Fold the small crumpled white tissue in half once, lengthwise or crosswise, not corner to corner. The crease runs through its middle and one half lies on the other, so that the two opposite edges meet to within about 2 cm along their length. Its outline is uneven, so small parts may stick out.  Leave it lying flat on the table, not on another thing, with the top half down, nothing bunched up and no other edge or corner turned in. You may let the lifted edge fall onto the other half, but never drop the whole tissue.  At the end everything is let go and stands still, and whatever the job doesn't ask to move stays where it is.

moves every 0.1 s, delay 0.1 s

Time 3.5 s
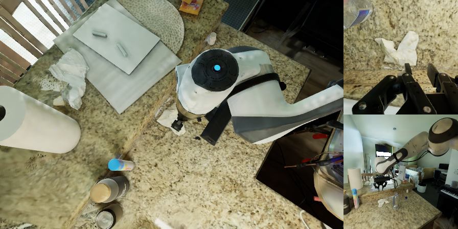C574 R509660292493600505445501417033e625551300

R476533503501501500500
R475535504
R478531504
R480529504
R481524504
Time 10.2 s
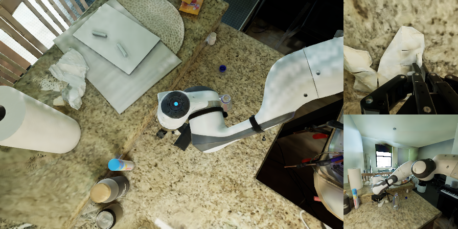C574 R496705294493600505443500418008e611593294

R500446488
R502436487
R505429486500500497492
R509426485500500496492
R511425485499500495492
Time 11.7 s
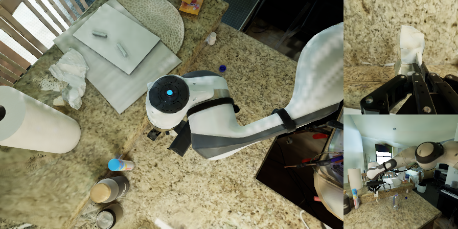C574 R492670287493600505444500417008e613574292

R503497500
hold
R499503499
R498503499
R497502499
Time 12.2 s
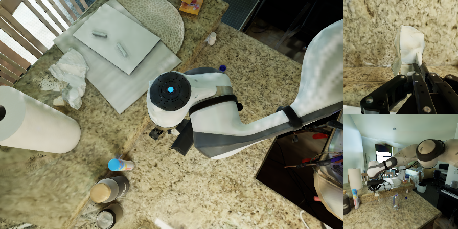C574 R494668287494600505444501417008e614571292

R497501499
R497502500
R497502500
R497502500
R497502500
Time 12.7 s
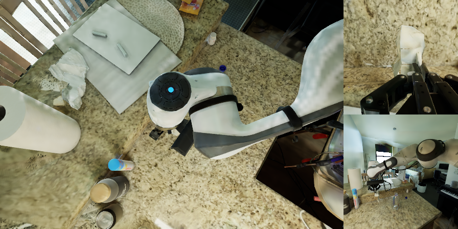C574 R494668287494600505444501417008e614571292

R497502500
R497502500
R497501500
R496500500
R496500500
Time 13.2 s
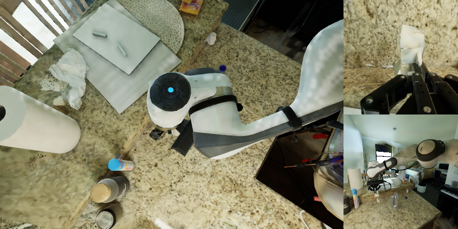C574 R494669287494600505444501417008e614571292

R497500500
R498500500
hold
hold
hold
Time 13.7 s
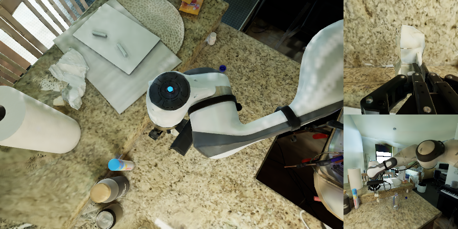C574 R493669287494600504443500418008e614572292

R502507504
R505514508
R512521518
R518525526
R526521536
R530515541
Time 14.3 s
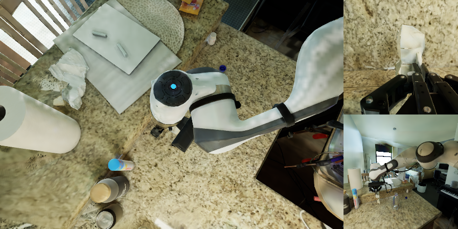C574 R494675290493600503442498418008e614573295

R534509543503498499492
R538503543503497499492
R540499542503497499492
R542498542504497499492
R535497531504497498492
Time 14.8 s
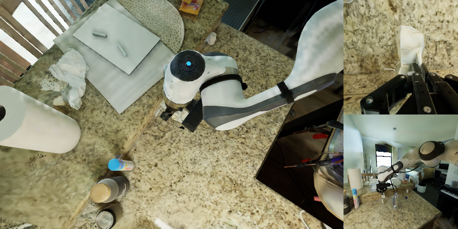C574 R502681305492600502441497419008e617569303

R533502525504497498492
R529506520503497498492
R527509519503496499492
R522505515503497499492
R518506513503497499492
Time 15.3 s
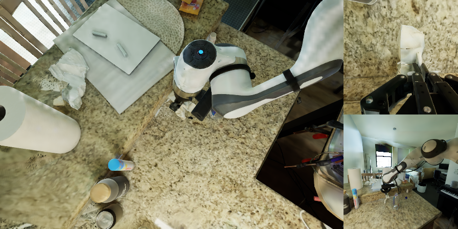C574 R508685313492600502441497419008e620566308

R515505509503497499492
R513506507503497499492
R512507507503497499492
R511508507503497499492
R510508507503497499492
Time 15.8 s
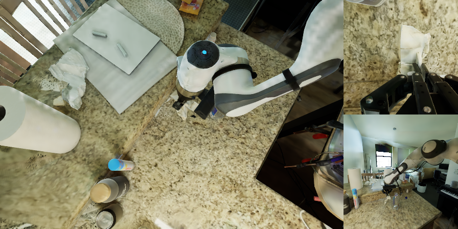C574 R511688315493600503442498419008e620566309

R509509506503497500492
R508509506503497500492
R507507505502497500492
R507504505502498499492
R506502505502498499492
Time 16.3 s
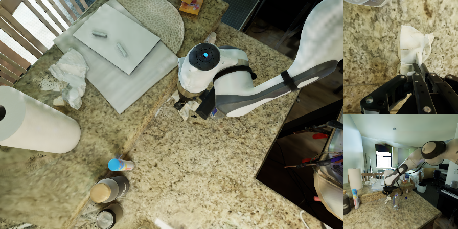C574 R512691316493600503442498419008e620567309

R505500505503498499492
R505500505503498499492
R505500505503498499492
R505500504502498500492
R505499502
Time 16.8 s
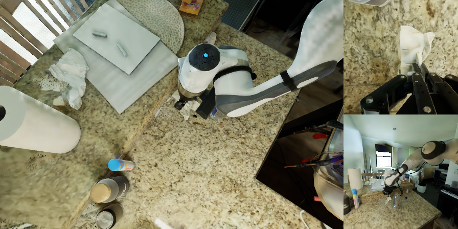C574 R512691316493600504442499418008e620567309

R504499501
R503497500
R502496500
R502496500
R501497500
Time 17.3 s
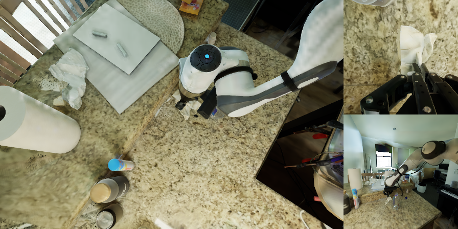C574 R513691317493600504443500417008e620567309

R501498500
hold
hold
hold
hold
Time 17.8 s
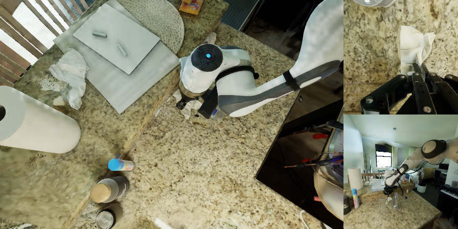C574 R513691317493600505444500417008e621566309

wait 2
R497502496
R494503492
R490506486
R486508482
R483513481
R482516482
R485516488
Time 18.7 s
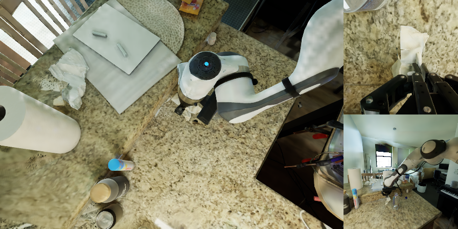C574 R512691311492600505445500416008e619567307

R487518492
R488518495
R489517497
R490515497
R490514497
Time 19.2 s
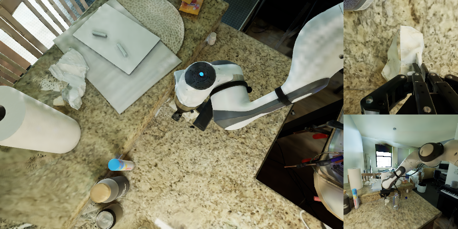C574 R509695308492600505446500416008e617571304

R491514497
R491515497
R492515498
R492513499
R493510500
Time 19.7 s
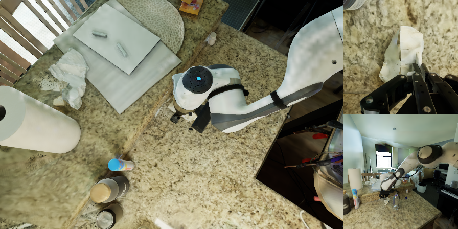C574 R508698306492600505446500416008e616573304

R494508501
R494507501
R495507501
R495507500
R496506500
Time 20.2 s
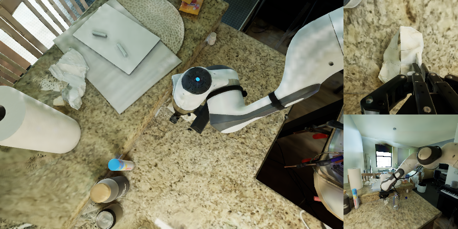C574 R507699306492600505445500417008e616575303

R498505500
R499502500
hold
hold
R501498499
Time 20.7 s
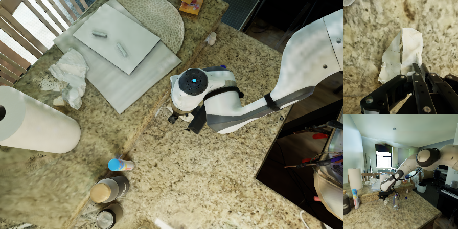C574 R506701307493600505443500418008e615578303

R502499499
R502499499
R502499499
R502499499
R502499499
R502499499
R502499499
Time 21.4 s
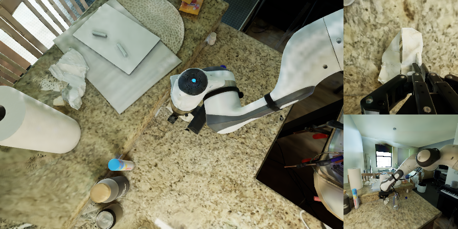C574 R506701307493600505443500418008e615578303

R502499499
R502499500
R502499500
R502499500
R502499500
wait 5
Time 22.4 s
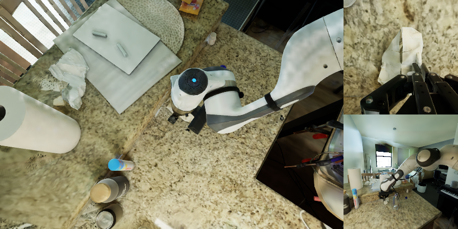C574 R506701306493600505443500418008e615578303

hold
hold
hold
hold
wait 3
R499500500500500500516
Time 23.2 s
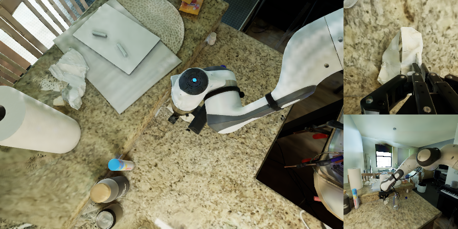C574 R507700306493600505443500418008e615577303

R499501501500500500516
R499501501500500500515
R499500501500500500506
hold
hold
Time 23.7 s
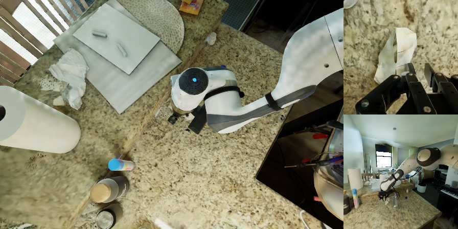C574 R507700306493600504443500418024e615577303

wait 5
R498493499
R497486498
R497473495
R497462493
R498450492
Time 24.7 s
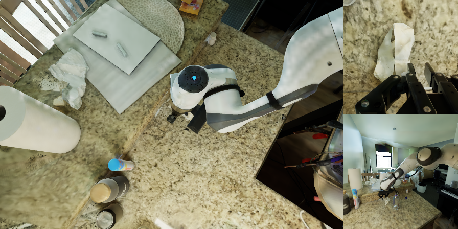C574 R505696306492600504443499418024e615575303

R501443492
R503440492501499498506
R506439493501499498506
R508458495
R509477497
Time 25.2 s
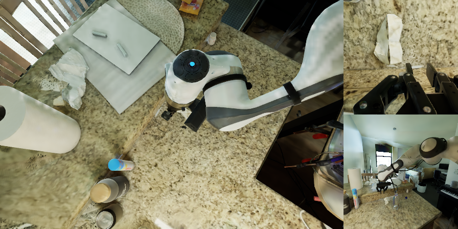C574 R502675304492600505443500418030e618565301

R510494498
R509503499
R508505499
R506503499
R503501499
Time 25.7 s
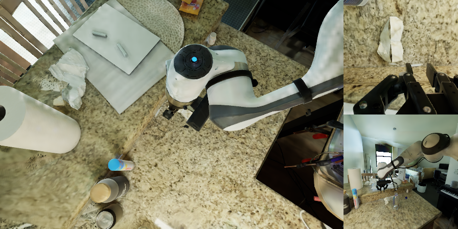C574 R504672304493600506443501418030e619561301

R501499499
R500498499
R500498499
hold
hold
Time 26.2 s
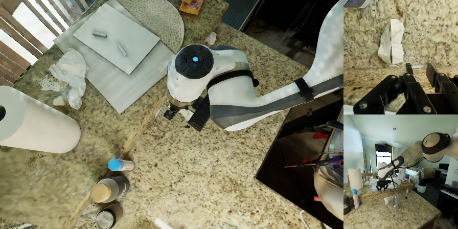C574 R504672303494600505443501418030e620561301

hold
hold
hold
R498500501
R498500501
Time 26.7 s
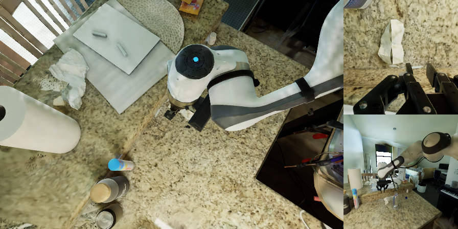C574 R505672303494600505443501417030e620561301

hold
hold
hold
hold
hold
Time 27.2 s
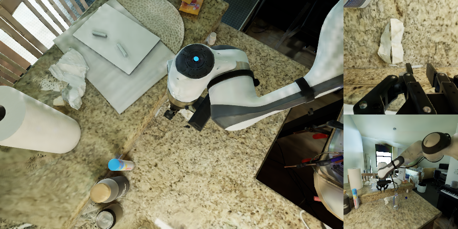C574 R504671303493600505443500418030e620561301

hold
hold
hold
hold
hold
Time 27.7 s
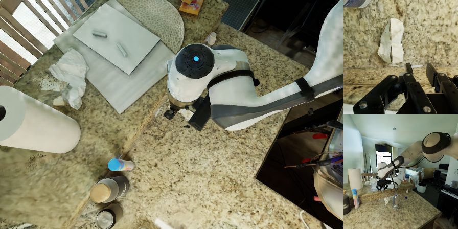C574 R504671303493600505443500418030e620561301

done
